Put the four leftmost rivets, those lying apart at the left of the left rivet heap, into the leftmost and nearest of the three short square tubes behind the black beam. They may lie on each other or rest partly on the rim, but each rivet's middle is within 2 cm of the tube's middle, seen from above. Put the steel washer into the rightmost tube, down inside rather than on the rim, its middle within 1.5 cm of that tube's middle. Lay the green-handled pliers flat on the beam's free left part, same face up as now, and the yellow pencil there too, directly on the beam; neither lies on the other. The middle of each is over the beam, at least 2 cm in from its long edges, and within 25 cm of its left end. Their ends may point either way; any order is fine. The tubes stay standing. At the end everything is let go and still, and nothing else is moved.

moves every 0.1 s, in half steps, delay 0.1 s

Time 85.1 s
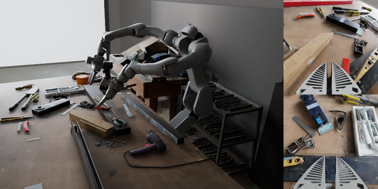C520 R389674792464592484458500591030e494579824 L422682686438577516510488599016e536584622

L536502434498500495506
L536502436498500495500
L535500434e543500464
L534500436497500497500e542504466
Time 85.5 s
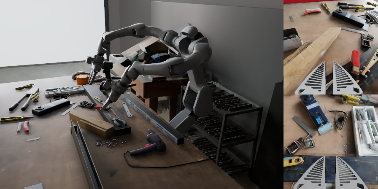C520 R389674792464592484458500591030e494579824 L429681673440579514509489599021e544582615

L540508436498498495500
L542508437498500493500
L537502439498500495500
L534498436495500496500
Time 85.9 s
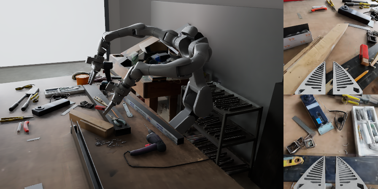C520 R389674792464592484458500591030e494579824 L436682660442581512508491599021e552582610

L536500436
L535500438498500495500
L538502435498500495500
L536500434498500495500e543504481
